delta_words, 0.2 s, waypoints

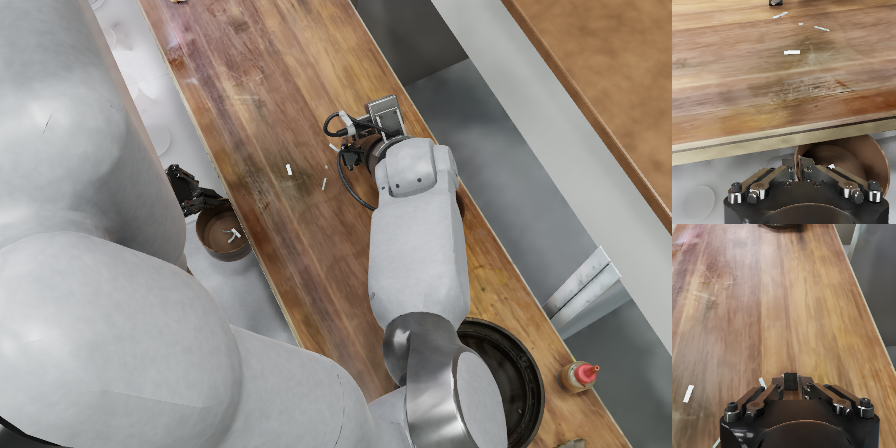R 25 979 552, -26 75 61, 92 0 40, 15. L -190 1042 463, 61 77 20, 30 1 -95, 5. Camera 995, 0 93 38, 100 0 0

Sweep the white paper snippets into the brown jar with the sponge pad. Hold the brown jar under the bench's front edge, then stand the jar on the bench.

R left 17 down 2 near 9 tipaway 0 close 6 L right 0 tipaway 0 close 5
